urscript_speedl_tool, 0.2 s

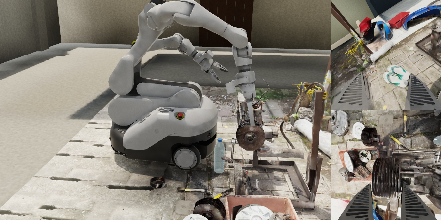R 408 611 1513, 17 95 -26, 18 23 96, 80. L 392 591 2282, 79 61 -13, -45 41 -79, 119. Base. Camera 1056, 0 34 94, 100 0 0

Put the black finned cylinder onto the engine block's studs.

speedl(in_tool([-0.006, -0.010, 0.002, 0.05, -0.01, 0.00]), a=5) # right
rq_move(127) # right
speedl(in_tool([0.000, 0.000, 0.000, 0.00, 0.00, 0.00]), a=5) # left
rq_move(0) # left
set_base([0.000, 0.000, 0.00])
